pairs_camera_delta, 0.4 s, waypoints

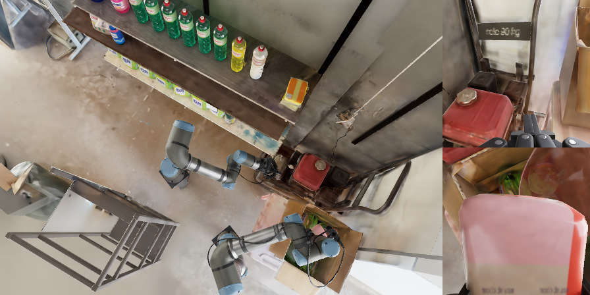R 486 493 1574, 6 20 98, 59 78 -20, 87. L 359 160 1820, 85 37 38, -28 92 -26, 0. Camera 2099, 0 -26 -96

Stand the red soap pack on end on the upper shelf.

R: position x=-49 y=-120 z=-68 rotation rx=+10.7 ry=+9.6 rz=-7.5 grip=-17 | L: position x=+0 y=+0 z=+0 rotation rx=+0.3 ry=-0.3 rz=+0.2
